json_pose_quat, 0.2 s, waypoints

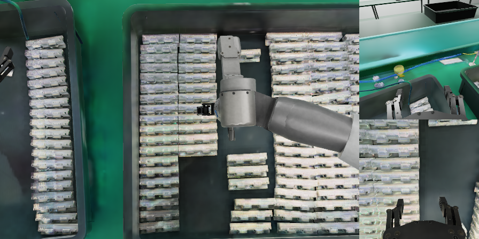R 393 -79 86, 18 2 -98, 0 -100 -2, 64. L 464 339 325, 92 -25 -29, -26 -97 1, 72. Camera 177 20 1046, 20 -1 -98, -4 -100 0
{"right": {"position": [0.393, -0.079, 0.086], "rotation": [0.008, -0.996, 0.001, -0.089], "gripper": 0.064}, "left": {"position": [0.464, 0.339, 0.325], "rotation": [0.082, 0.796, -0.100, 0.591], "gripper": 0.072}}

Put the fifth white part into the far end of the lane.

{"right": {"position": [0.361, -0.063, 0.086], "rotation": [0.007, -0.996, -0.003, -0.089], "gripper": 0.063}}
